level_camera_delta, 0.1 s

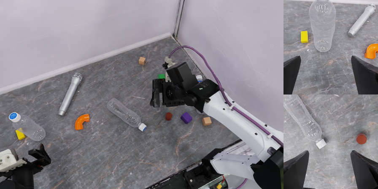R 77 672 366, -39 78 48, 92 30 25, 73. L -399 688 173, -40 15 91, 91 -7 41, 85. Camera 848, 0 86 51, 100 0 0

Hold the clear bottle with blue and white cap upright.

R485490495490506506499 L493494504509501509500
